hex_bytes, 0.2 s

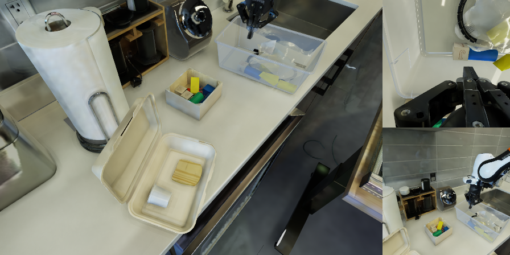R 189 415 682, -8 99 -12, 85 1 -53, 0. Camera 555, 0 80 60, 100 0 0

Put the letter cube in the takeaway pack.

802802804800800800FFF
